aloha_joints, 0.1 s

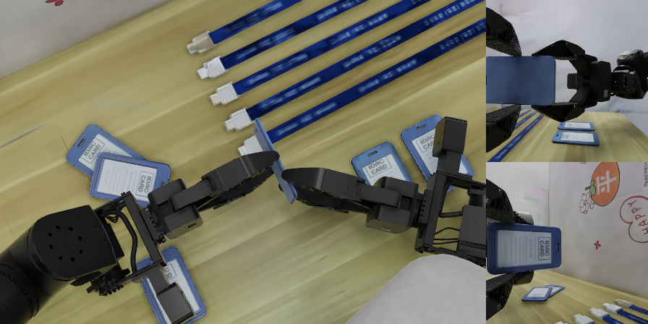R joints 30 -21 -1 -106 -91 42 27, 313 -77 144, 64 77 0, 0 0 -100, 68. L joints -61 35 -111 -77 -47 -23 46, 340 -76 145, 0 -100 0, 0 0 -100, 68. Camera 192 41 1020, 18 -9 -98, -44 -90 0
[-1.069, 0.608, -1.938, -1.346, -0.812, -0.394, 0.808, 0.74, 0.518, -0.362, -0.019, -1.851, -1.589, 0.727, 0.474, 0.74]

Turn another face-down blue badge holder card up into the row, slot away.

[-1.070, 0.608, -1.939, -1.346, -0.812, -0.394, 0.808, 0.89, 0.518, -0.362, -0.019, -1.851, -1.589, 0.728, 0.475, 0.61]
